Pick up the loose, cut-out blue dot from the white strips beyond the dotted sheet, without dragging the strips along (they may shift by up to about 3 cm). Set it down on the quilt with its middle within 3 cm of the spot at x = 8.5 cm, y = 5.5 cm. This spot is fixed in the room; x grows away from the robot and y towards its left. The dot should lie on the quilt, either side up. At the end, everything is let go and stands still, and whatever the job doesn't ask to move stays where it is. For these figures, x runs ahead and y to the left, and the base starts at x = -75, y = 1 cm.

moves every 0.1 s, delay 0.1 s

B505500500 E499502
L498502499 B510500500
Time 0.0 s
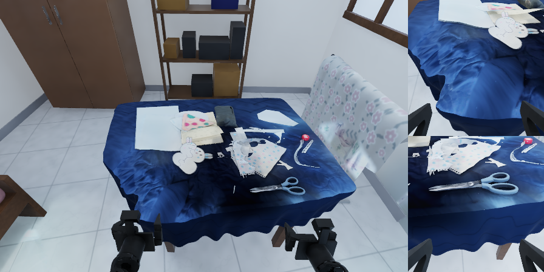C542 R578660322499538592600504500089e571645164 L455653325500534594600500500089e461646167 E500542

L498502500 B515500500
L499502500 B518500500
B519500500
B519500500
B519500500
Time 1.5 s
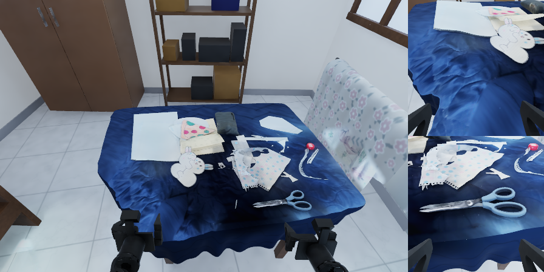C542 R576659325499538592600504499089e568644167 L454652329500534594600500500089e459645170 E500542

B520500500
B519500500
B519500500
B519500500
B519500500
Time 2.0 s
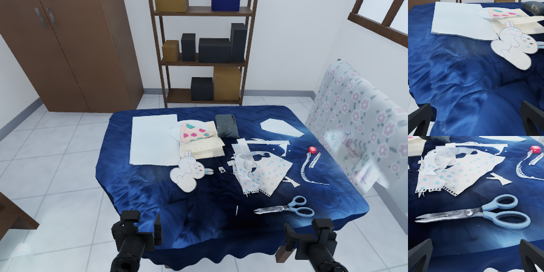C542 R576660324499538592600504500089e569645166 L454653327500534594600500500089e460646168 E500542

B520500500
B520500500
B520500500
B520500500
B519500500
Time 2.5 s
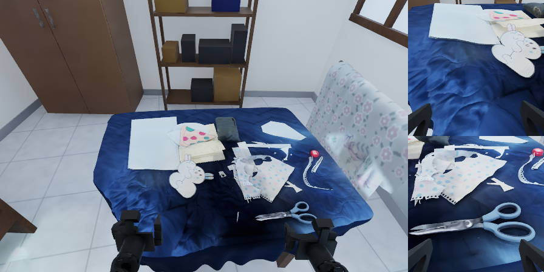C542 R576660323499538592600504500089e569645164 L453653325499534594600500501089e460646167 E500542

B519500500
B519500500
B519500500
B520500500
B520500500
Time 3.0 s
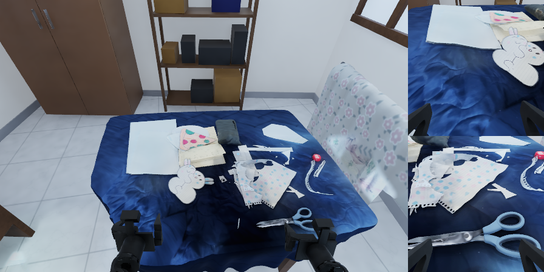C542 R576664321499538592600504499089e568649163 L454657325500534594600500500089e459650166 E500542

B520500500
B520500500
B519500500
B519500500
B519500500
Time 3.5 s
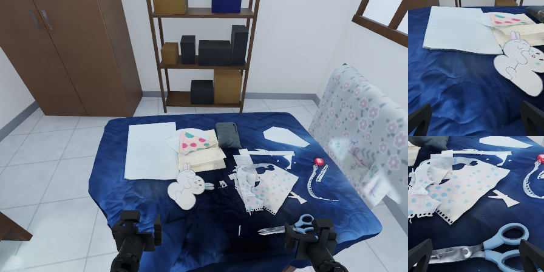C542 R577661322499538592600504500089e570645163 L454654324499534594600500501089e461646166 E500542

B519500500
B519500500
B519500500
B520500500
B520500500
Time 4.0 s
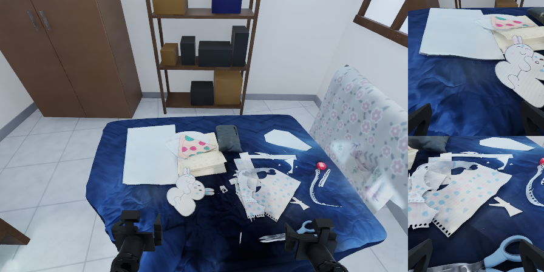C542 R573660321499538592600504499089e565644162 L450653324500534594600500500089e456646165 E500542

B520500500
B520500500
B519500500
B519500500
B519500500
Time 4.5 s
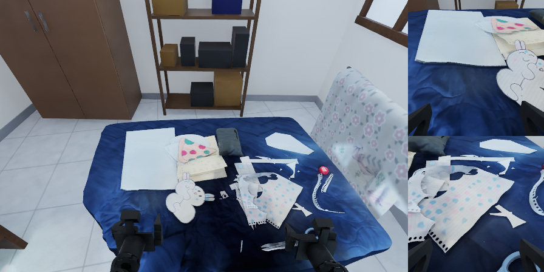C542 R577661323499538592600504500089e570646165 L455654326500534594600500501089e461647167 E500542

B519500500
B520500500
B520500500
B520500500
B519500500
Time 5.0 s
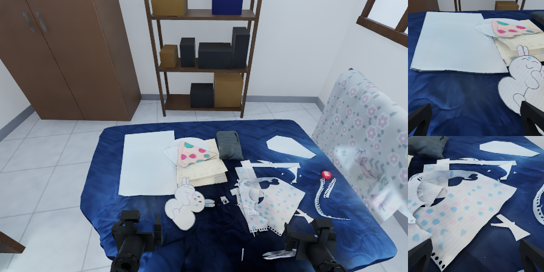C542 R577660325499538592600504500089e570644167 L455653328500534594600500501089e461646169 E500542

B519500500
B519500500
B514500500
B510500500
B505500500
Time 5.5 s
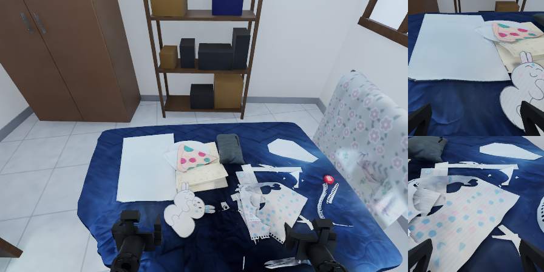C543 R577663321498538592600504500089e571648162 L454656323499534594600500501089e461649164 E500542

hold
hold
hold
L507498503499508503500
L513496507499515505500
L517492514499519508491
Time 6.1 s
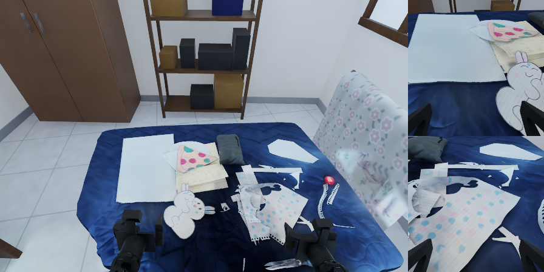C543 R577663320498538592600504500089e571648162 L458656323508535593600502491089e456649167 E500542

L522492518499519509491
L527491520499518509489
L528491521498518508494
L515494515499511505500
L514493516500510506495
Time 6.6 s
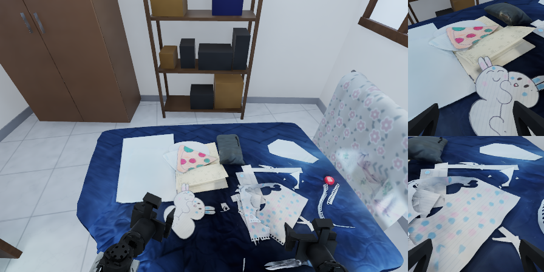C543 R577663320498538592600504500089e571648162 L470652331531540586591513461074e436651180 E500542

L523496517498514508494
L519497513498511506500
L513491518500510507494
L520497518498513508494
L519497513498511505500
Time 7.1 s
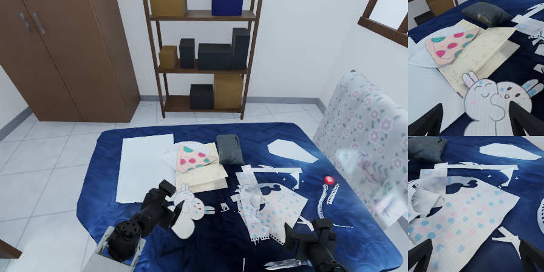C543 R577663320498538592600504501089e571648162 L482652337545548575579519441063e426651195 E500542

L512492519500509507494
L520497519498512509494
L520498514498511507500
L515492520499510508494e486491545
L521495522498513510494
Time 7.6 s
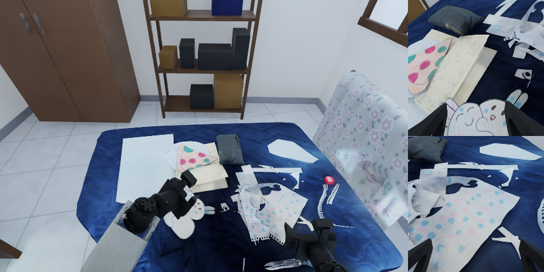C543 R577663320498538592600504500089e571648162 L490650344551555566565526429055e418648215 E500542

L517498516498510507500e490490541
L518495520498511509494e493487548
L523497522497513511494
L516497518498510508500e497487543
L520494521498511509494e500484550
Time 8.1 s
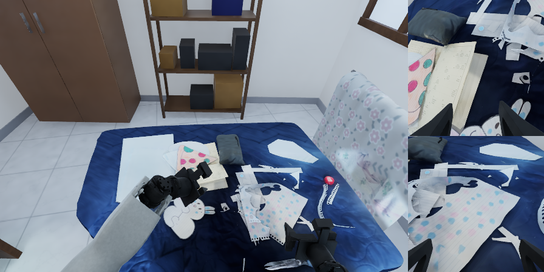C543 R577663320498538592600504500089e571648162 L501651350556565552546528416046e415643234 E500542

L524496524498513511494
L517497519498509508500e504485542
L520496522498510510493e509482548
L525497524498512512493
L521496518498509508500e513484539
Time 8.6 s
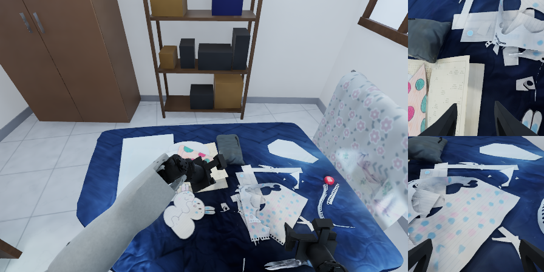C543 R577663320498538592600504500089e571648162 L510653357552576538526529408034e417635254 E500542

L524496520498510509494e518481544
L528499523497512512494
L519497518499509508500
L523497520498510509500e524481538
L526502521497512512500
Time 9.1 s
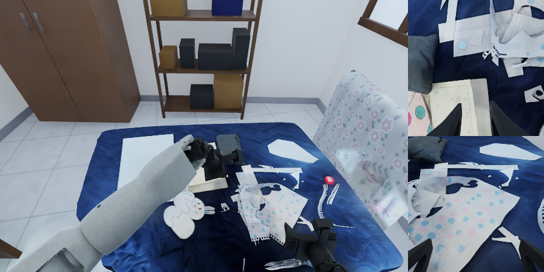C543 R577663320498538592600504500089e571648162 L519654363546585526508526404028e424628271 E500542

L520500518499507508500
L524497517499508508500
L527505517497511512500
L517505517498507509500
L522498515499507507500
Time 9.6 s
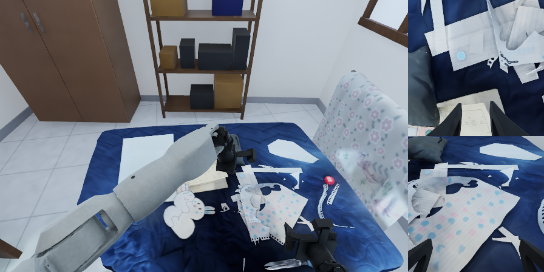C543 R577663320498538592600504500089e571648162 L528659371532594515488520403028e437618286 E500542

L521505511497509509500
L514508513498507510500
L516503509498507508500
L513504507498507508500
L510506508499506508500
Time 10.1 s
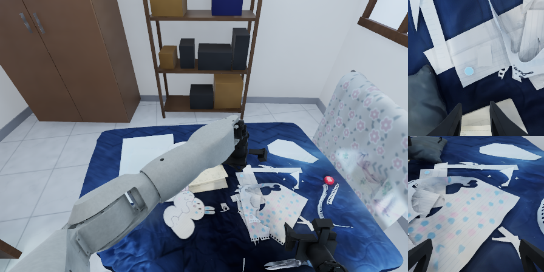C543 R577663320498538592600504500089e571648162 L536662377518598506472511405028e451610295 E500542

L509505505499505506500
L506502503499503503500
L504502502499503504500
L503504501499504506500
L503505503499505508500
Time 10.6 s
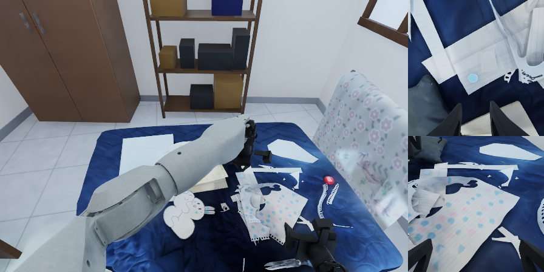C543 R577663320498538592600504500089e571648162 L538665378508600503465506407028e460606298 E500542

L506504502498506507500
L507502502499505505500
L505500501500502503500
hold
hold
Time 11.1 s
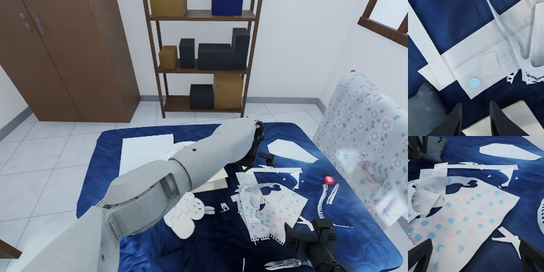C543 R577663320498538592600504500089e571648162 L541667378502600501458502409028e466604300 E500542

L498500501
hold
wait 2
L498507501
L496515501
L497518501
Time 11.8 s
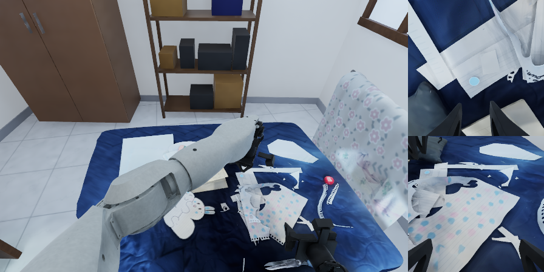C543 R577663320498538592600504500089e571648162 L539668380501600502459502409028e467604300 E500542

L499518499
L501515498
L503511498
L503506498
L503506499
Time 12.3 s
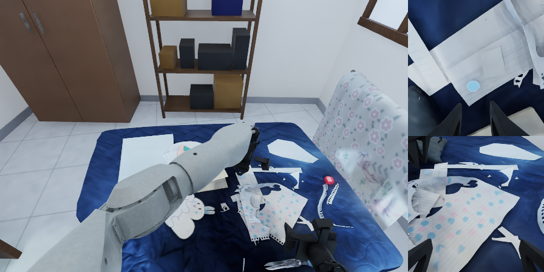C543 R577663320498538592600504500089e571648162 L538674380500600501459501409028e468606299 E500542

L504507500
L505508500
L505508499e505498501
L505507499e504497501
L503503499
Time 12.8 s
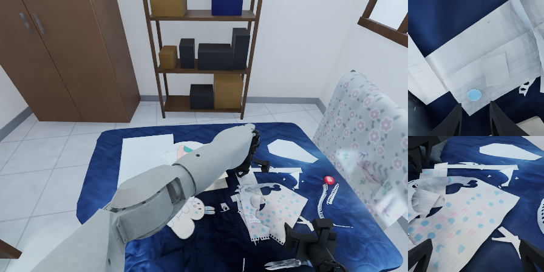C543 R577663320498538592600504500089e571648162 L538679379499600500459500409028e469606298 E500542

L503498502
L504498501
L504498501
L504499500
L503499500
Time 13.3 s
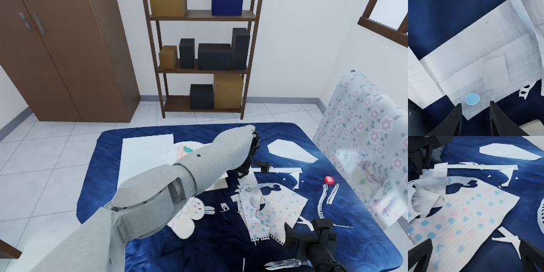C543 R577663320498538592600504500089e571648162 L538679380499600501459501409028e470606299 E500542

L502499500
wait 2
L502500500
L503501500
L504500499
L503500499
L503500500
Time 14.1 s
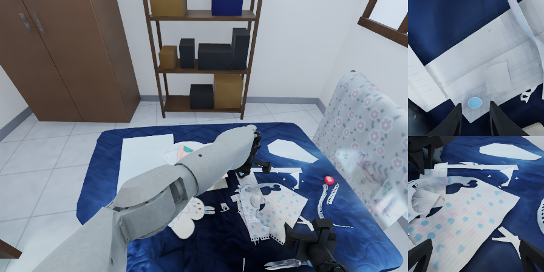C543 R577663320498538592600504500089e571648162 L540678379500600501458501409028e471606298 E500542

L503501500
L502502500
L501503500
L499504500
L499504500
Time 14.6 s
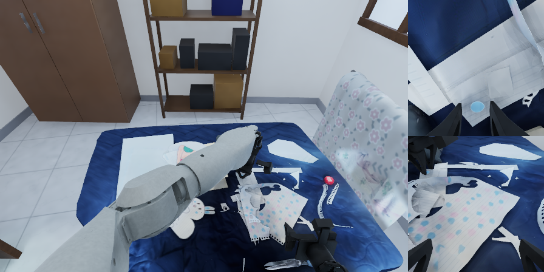C543 R577663320498538592600504500089e571648162 L540679380500600501459501409028e472606298 E500542

L499504499
L500504498
L500505497
L499506496
L499506496
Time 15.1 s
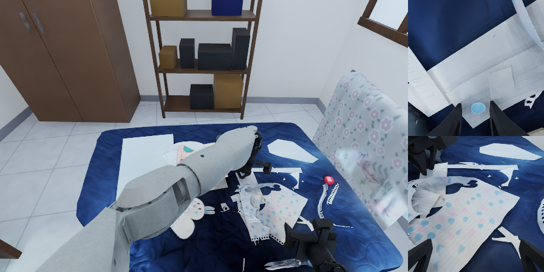C543 R577663320498538592600504500089e571648162 L540680380500600501459501409028e472606298 E500542

L498505497
L499505496
L499506496
L499506497
L500500500
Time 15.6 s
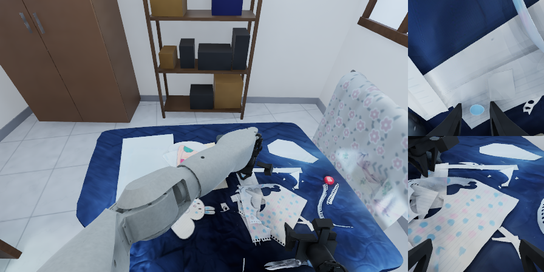C543 R577663320498538592600504500089e571648162 L541680379501600502458502409028e472606298 E500542

hold
hold
L498502500
L498502500
L498501500
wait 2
L499501500500500500482
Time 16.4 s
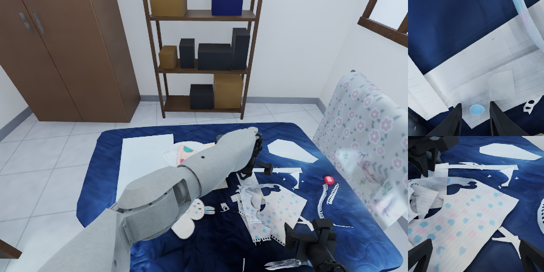C543 R577663320498538592600504500089e571648162 L541680379501600502459502409028e472606298 E500542

L500501499500500500482
L500501499500500500491
hold
L500499501
L500496503
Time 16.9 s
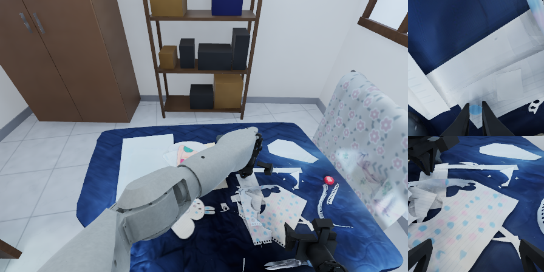C543 R577663320498538592600504500089e571648162 L541680379501600502459502409013e472606298 E500542

L500491502
L499486502
L500479502
L500473503
L499472503
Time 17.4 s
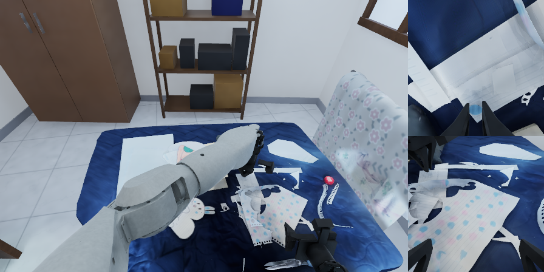C543 R577663320498538592600504500089e571648162 L542675378500600501458501409013e471605299 E500542

L498473503
L499483503
L499493502
L500498501
hold
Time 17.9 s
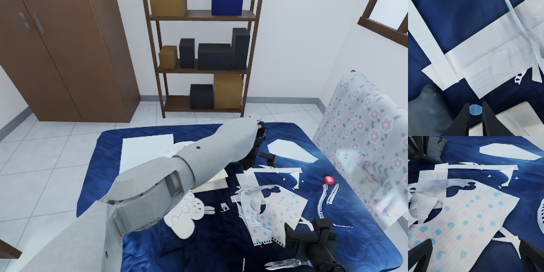C543 R577663320498538592600504500089e571648162 L541667380500600502458502409013e466602301 E500542

hold
L492495492
L484491485
L473491480
L468494479
L468497480
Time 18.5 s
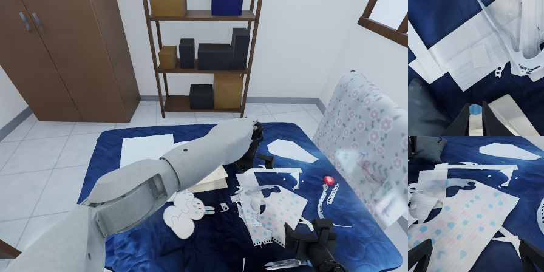C543 R577663320498538592600504500089e571648162 L535663372501600501458502409013e455603300 E500542

L470499479e456497495
L470500478e456495495
L473498480
L472501483
L471508480
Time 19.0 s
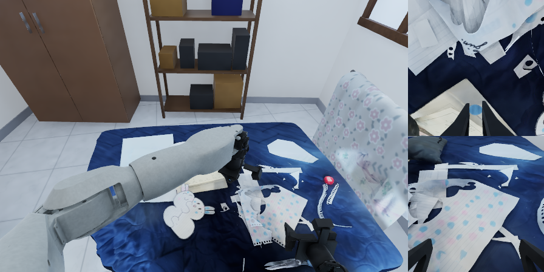C543 R577663320498538592600504500089e571648162 L522663360500600501458501409013e436604296 E500542

L473512479
L476519481e472501489
L480522485e478501490
L484518487
L489511493
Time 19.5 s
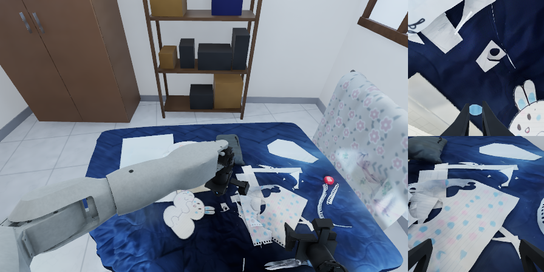C543 R577663320498538592600504500089e571648162 L511672351500600500458500409013e424606291 E500542

L493512496
L496513498
L498512499
L498509499
L498508500
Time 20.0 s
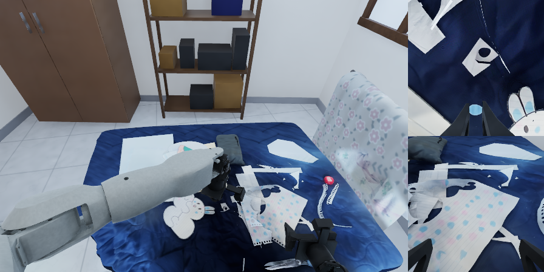C543 R577663320498538592600504500089e571648162 L509677349501600501459501409013e422608288 E500542

L499505501
L499506501
L499507501
L499508501
L500505500
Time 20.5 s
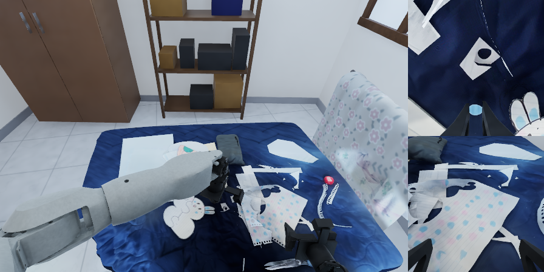C543 R577663320498538592600504500089e571648162 L509680349501600501459501409013e422609287 E500542

L500502501
hold
hold
L500500501501501500513
L500500502501501500513
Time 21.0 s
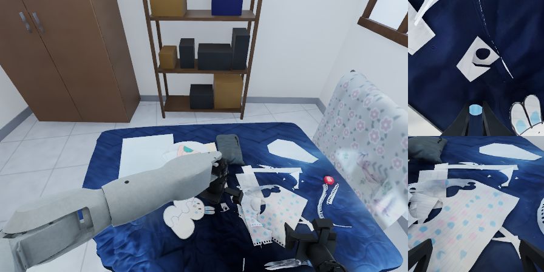C543 R577663320498538592600504500089e571648162 L508681349501600501459501409017e422609287 E500542

L500500501501501500508
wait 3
L501494500
L500488500
L500474500500500500506
L499461501500499500506
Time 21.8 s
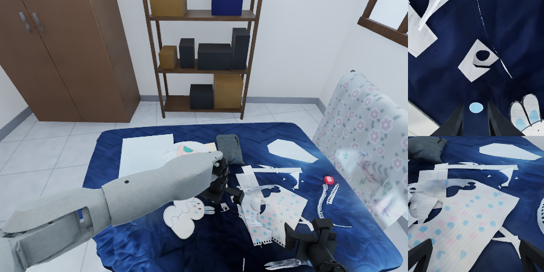C543 R577663320498538592600504500089e571648162 L509677348500600501457501410026e421607288 E500542

L499457503
L499457504
L499475502
L499491500
hold
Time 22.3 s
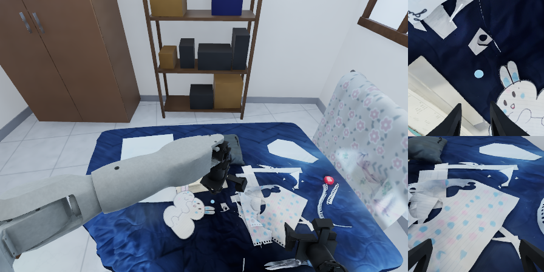C543 R577663320498538592600504500089e571648162 L509662350501600503458503409029e419601291 E500542

L499502498
hold
hold
hold
hold
